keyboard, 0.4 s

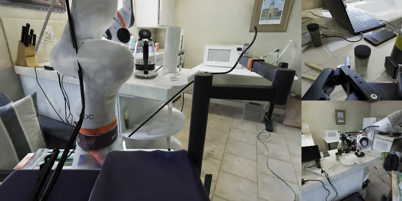R -261 116 1192, -38 34 86, 91 1 40, 65. Camera 239, 0 35 94, 100 0 0

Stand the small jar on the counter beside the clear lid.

esc
